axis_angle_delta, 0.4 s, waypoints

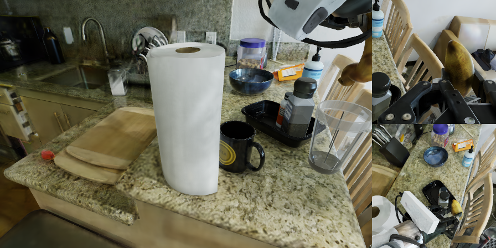R 388 78 323, -10 -91 -41, -94 -4 34, 33. Camera 270 566 373, 68 -51 -53, -60 -80 -2

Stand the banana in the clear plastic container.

position: -1.0 -0.5 -0.1; rotation: -0.81 -0.55 0.21 2.8; gripper: 3.3
